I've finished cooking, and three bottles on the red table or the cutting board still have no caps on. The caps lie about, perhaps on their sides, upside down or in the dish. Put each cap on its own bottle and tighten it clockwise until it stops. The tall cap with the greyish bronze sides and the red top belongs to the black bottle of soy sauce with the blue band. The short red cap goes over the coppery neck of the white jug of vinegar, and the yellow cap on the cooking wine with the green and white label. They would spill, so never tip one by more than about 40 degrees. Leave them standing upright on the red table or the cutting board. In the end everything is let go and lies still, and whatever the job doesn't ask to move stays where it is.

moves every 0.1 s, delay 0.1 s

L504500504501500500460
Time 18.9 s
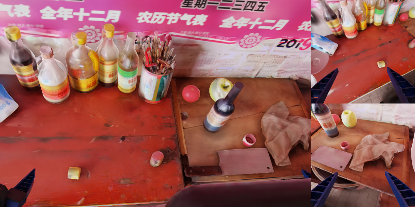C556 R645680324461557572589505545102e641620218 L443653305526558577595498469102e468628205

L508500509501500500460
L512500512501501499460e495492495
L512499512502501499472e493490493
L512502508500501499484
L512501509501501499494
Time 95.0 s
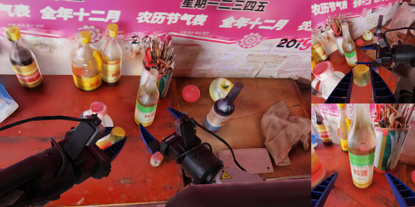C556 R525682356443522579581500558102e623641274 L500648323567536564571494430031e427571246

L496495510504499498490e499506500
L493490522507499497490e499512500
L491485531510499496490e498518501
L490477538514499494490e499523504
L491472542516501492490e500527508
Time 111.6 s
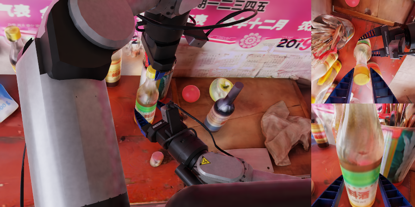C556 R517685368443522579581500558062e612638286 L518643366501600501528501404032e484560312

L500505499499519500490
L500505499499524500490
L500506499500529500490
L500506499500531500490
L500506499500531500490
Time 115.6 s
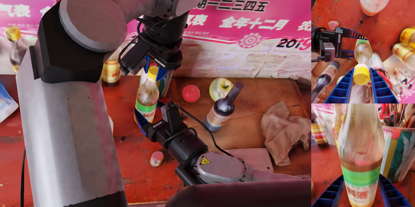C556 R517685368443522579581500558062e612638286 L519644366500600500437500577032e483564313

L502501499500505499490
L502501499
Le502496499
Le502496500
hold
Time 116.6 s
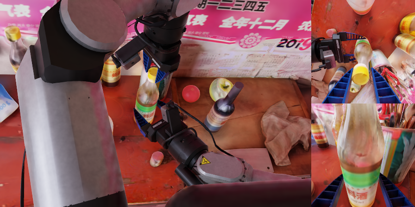C556 R517684368443522579581500558086e613638286 L519645366501600500441500581057e483563313

R508495492499500500507 L501489500500500500513
R509494490 L501486501
R509495490 L501485502e504487497
R509494490 L502485502e504486497
R509495490 L497487504
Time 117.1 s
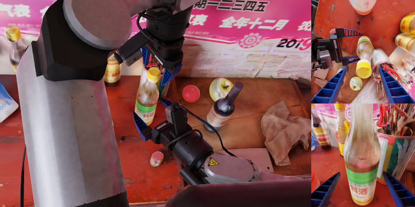C556 R520679364443522579581500559092e618638285 L520640366501600500441501581069e484561312

R508496490499501500492 L498488502
R508496491499501500492 L499488501
R505499494499500499495 L500491502500476500500
R504502498 L500495502500452500500
R503503499 L499498502501447500500
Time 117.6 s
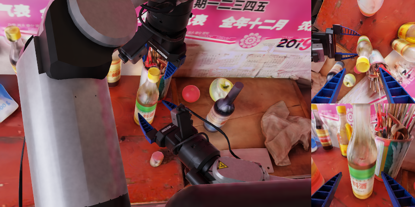C556 R522677361443523579581500558085e622637284 L519636366501600499416501554069e485557311

R502502500 L499498501501448500500
R502502500 L499498501500447500500
R502502500 L499498502500447500500
R502502500 L499498502500448500500e499502501
L499498502500448501500e498504501
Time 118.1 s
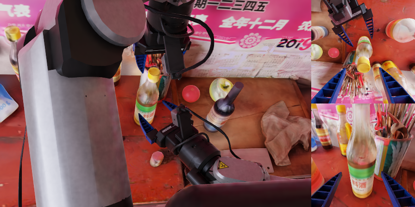C556 R522677361443523579581500558085e622637284 L519636366500600500410500456069e486555311

L502498501500471499500
L502497501500495499500
L502498501
L502498501
L502498501
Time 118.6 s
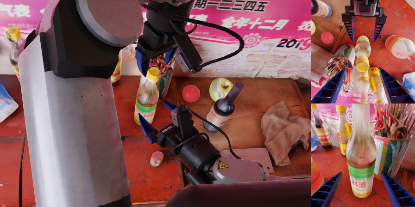C556 R522677361443523579581500558085e622637284 L519636366500600499424500435069e486556311

L502497501
L502498501
L501498501
hold
hold
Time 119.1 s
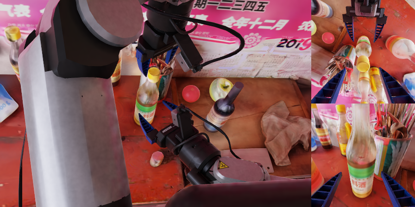C556 R522677361443523579581500558085e622637284 L519636366501600500424500435069e483557310

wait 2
L502500498499497496500e493501499
L507498493496489486500e477506498
L508493489492478475500e457513495
L505481491489471468500e443519489
L496466497488468465500e438521481
L483454503489467466500e439518473
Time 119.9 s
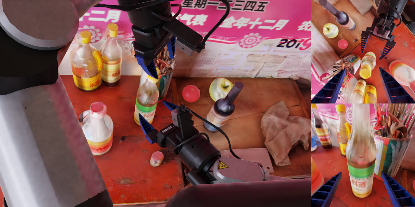C556 R522677361443523579581500558085e622637284 L523627363546589497461517410069e466562305

L472451506491470471500e445514468
L471457505494476478500e458509470
L479473503497485487500e474505479
L490491500499495495500e490502491
L498500499
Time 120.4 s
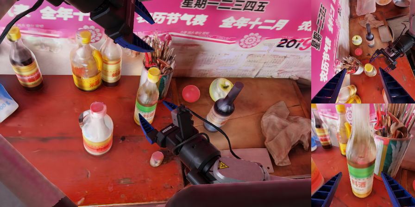C556 R522677361443523579581500558085e622637284 L512608365572568512501516401069e447566294

L499502499
L498502500
L498503500
L499503499
L499502499
L499502499
hold
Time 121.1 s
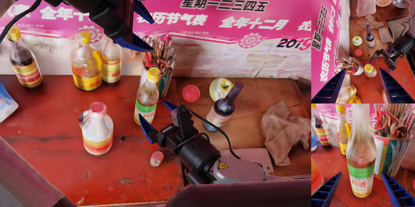C556 R522677361443523579581500558085e623637284 L512609365572568511501516401069e447567294

R500499500501498499500e503499501
R501496499503493497500e512493506
R503491497506486493500e523485514
R506488494508479489500e533475520
R511486490509475487500e539467523
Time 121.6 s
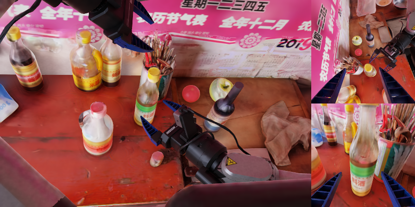C556 R524676359431524569568489572085e631630288 L512609365572568511501516401069e447567294

R518486485509473486500e541459522
R524486481509473484500e541453519
R530487478508475484500e537451515
R531486477506478486500e532452510
R530489478504481487500e526457505
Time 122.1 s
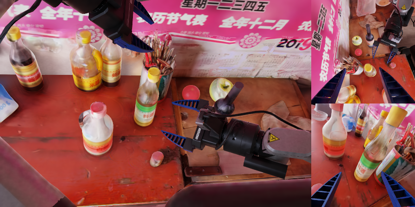C556 R537670348415537537524465591085e649611297 L512609365572568511501516401069e447567294

R525490483503486490500e519466501
R516493490502492494500e511480499
R505496495501496498500e504492500
R499497498
R499498500
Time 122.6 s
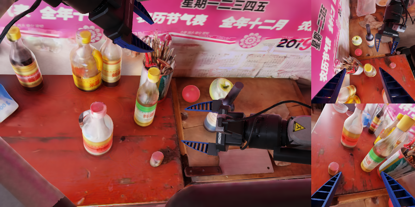C556 R544668343414545526508461592085e656600298 L512609365572568511501516401069e447567294

hold
hold
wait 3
R495500497501498500500e498501503
R481500489503491499500e490503510
R462501476505480497500e479505521
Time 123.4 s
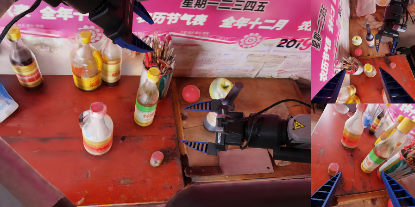C556 R541668341413545522502459591085e652600301 L512609365572568511501516401069e447567294

R450502465508471495500e468505531
R447506457511465492500e457501537
R453513452514459487500e447495540
R464521453518456483500e438488540
R480527463521455479500e432481536
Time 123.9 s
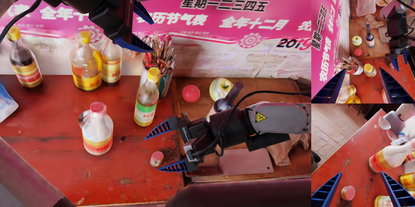C556 R519674318425562477439448560085e630598315 L512609365572568511501516401069e447567294

R497530478524456475500e429474529
R510527500527459473500e429469521
R519520518528464472500e433467512
R520510533528470474500e440469504
R518501538525477477500e450474498
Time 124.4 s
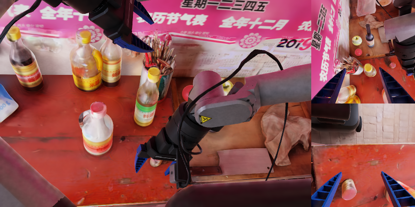C556 R525687319482597482404479482085e599587325 L512609365572568511501516401069e447567294

R513495534520484482500e463480496
R507494522512490490500e478487496
R502497510505496496500e492494498
R501500503
hold
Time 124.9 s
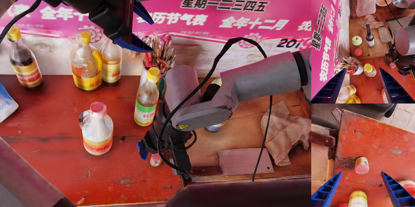C556 R529685329500600500406500465085e586580323 L512609365572568511501516401069e447567294

hold
hold
R500506500500500500474
R500511500500500500474
R500511500500500500486
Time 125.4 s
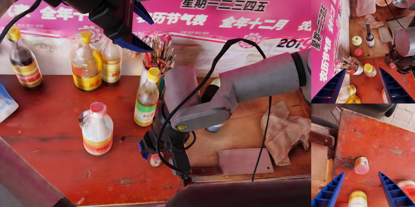C556 R529687329500600500406500465060e586581323 L512609365572568511501516401069e447567294

R500510500
R500510500e502514499
R500511499e503515499
R499509497
R499507498
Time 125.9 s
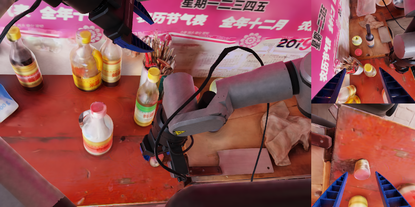C556 R529692329500600501406500465059e586586323 L512609365572568511501516401069e447567294

R499507499
R500507499
R501507500
R501506500e503510499
R500506499e503510499
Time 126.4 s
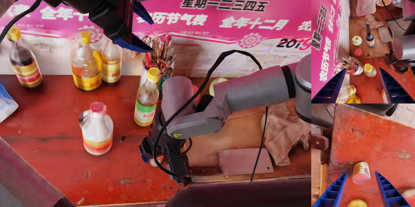C556 R529695330500600501407501465059e585588322 L512609365572568511501516401069e447567294

R499505498
R499503499
R499501499499500500460
R500500499499500500460
R500500500500500500460
